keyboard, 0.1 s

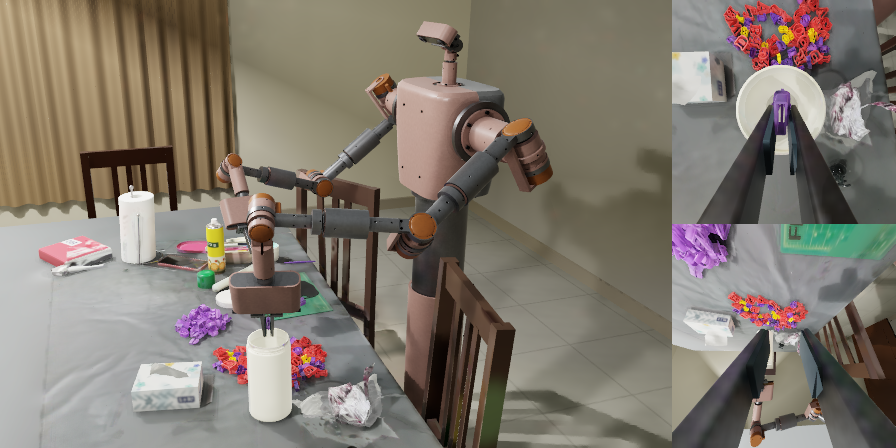R -230 733 1806, 28 71 -64, 92 0 40, 26. L -150 732 1323, -2 94 35, 100 0 5, 9. Camera 950, 0 34 94, 100 0 0

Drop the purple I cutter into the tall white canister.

L> x9
